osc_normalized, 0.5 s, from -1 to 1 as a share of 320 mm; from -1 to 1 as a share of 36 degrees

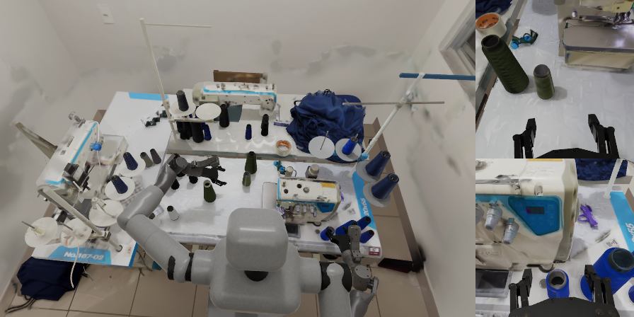R 252 -379 183, 87 8 -49, 10 -100 0, 70. L 494 161 171, 15 -80 -59, -98 -18 0, 71. Camera -134 49 1380, 52 3 -85, 7 -100 0

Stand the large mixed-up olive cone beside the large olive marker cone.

[0.000, 0.000, 0.000, 0.000, 0.000, 0.000, -0.95, -0.129, 0.267, 0.081, 0.011, 0.006, 0.012, -0.96]
